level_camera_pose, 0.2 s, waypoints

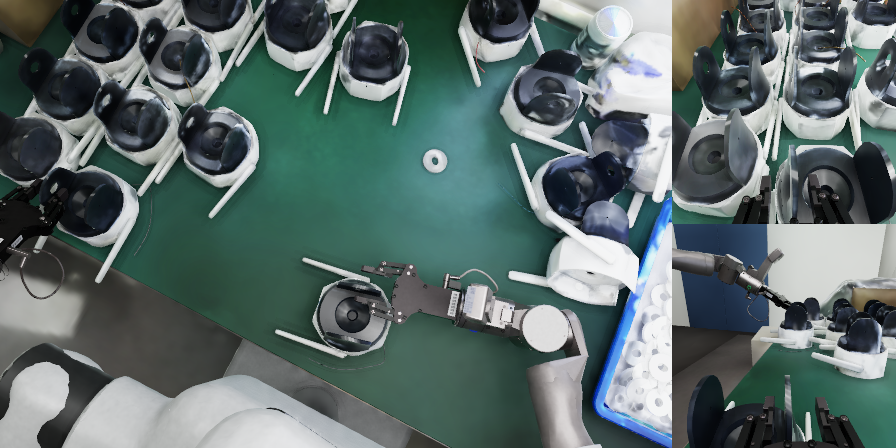R 45 854 90, -97 0 23, 23 0 97, 38. L -446 857 234, 31 50 81, 93 0 -36, 34. Camera 965, 0 98 21, 100 0 0
R511713272403500523523500597038 L388714309531550581593500464034

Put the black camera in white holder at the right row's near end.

R512712272403499523523500597038 L388712309531547582593500464035
